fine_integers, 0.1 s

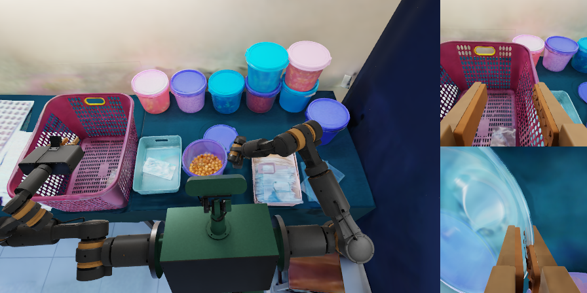R 475 -120 73, 29 -6 -95, -93 20 -30, 2. L 335 488 485, 93 -3 -37, -3 -100 1, 30. Camera -149 -7 1153, 54 -2 -84, -5 -100 -1
47456,-12038,7275,-18355,22796,-3476,236,33489,48795,48513,25818,-250,17483,2964

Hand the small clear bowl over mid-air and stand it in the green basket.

47829,-12933,9840,-19791,21354,-3263,0,33486,48804,48512,25836,-232,17479,2929
